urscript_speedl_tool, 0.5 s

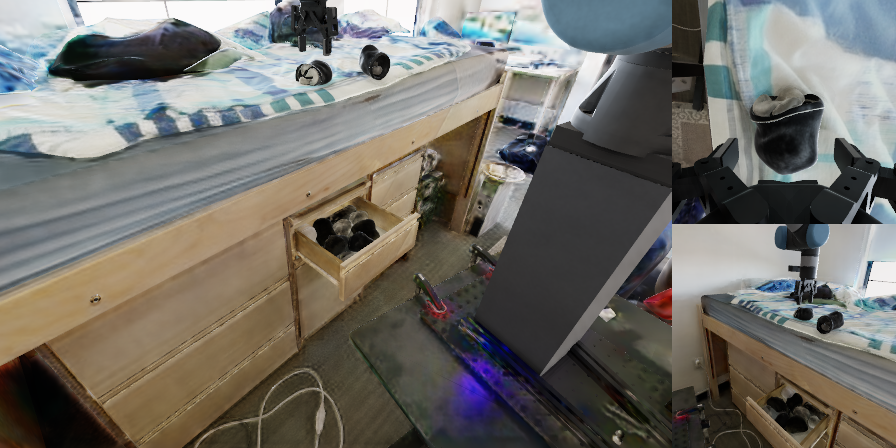R -54 138 955, 1 100 0, -73 1 68, 85. Camera 168, 1 59 81, 100 -2 0

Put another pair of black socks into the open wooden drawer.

speedl(in_tool([0.000, 0.001, 0.060, 0.00, 0.00, 0.01]), a=5)
rq_move(1)
